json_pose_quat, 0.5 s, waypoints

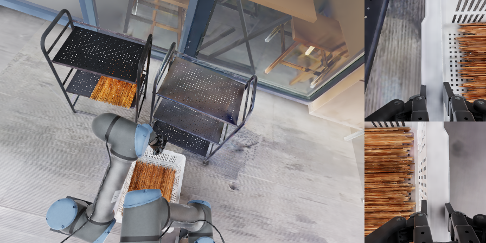R 50 -29 129, 1 -21 -98, -100 -6 0, 22. L 526 3 128, 2 -40 -91, -100 -6 0, 22. Camera 3 3 1496, 51 -6 -86, 23 -95 20
{"right": {"position": [0.050, -0.029, 0.129], "rotation": [0.074, 0.725, -0.680, 0.075], "gripper": 0.022}, "left": {"position": [0.526, 0.003, 0.128], "rotation": [0.142, 0.714, -0.669, 0.150], "gripper": 0.022}}

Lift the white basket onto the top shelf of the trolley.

{"right": {"position": [0.077, -0.064, 0.206], "rotation": [0.059, 0.822, -0.559, 0.087], "gripper": 0.000}, "left": {"position": [0.520, 0.112, 0.206], "rotation": [0.116, 0.809, -0.550, 0.171], "gripper": 0.000}}
